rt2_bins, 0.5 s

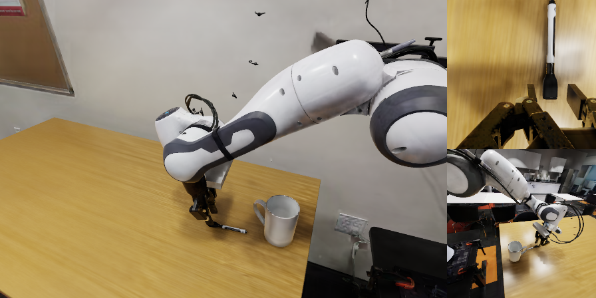R 667 -112 38, -29 -3 -96, -7 100 -2, 41. Camera 442 378 610, 30 -80 -53, -94 -34 -1

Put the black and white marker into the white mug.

0 126 128 116 127 128 128 134
